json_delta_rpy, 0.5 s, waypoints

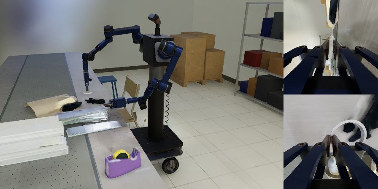R 583 -261 82, 1 0 -100, 0 100 0, 5. L 477 125 54, 100 3 -5, -5 3 -100, 9. Base. Head 0 47. Camera 784 2102 874, -29 -89 -34, -95 31 0

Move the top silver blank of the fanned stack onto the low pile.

{"right": {"position": {"x": -0.2, "y": -0.2, "z": -0.1}, "rotation": {"roll": 0.0, "pitch": 0.1, "yaw": 0.1}, "grip": 0.00}, "left": {"position": {"x": 0.9, "y": -0.9, "z": 1.5}, "rotation": {"roll": -0.2, "pitch": 0.1, "yaw": 0.0}}, "base": {"forward": 0.1, "left": 0.2, "turn_left": 0.0}}
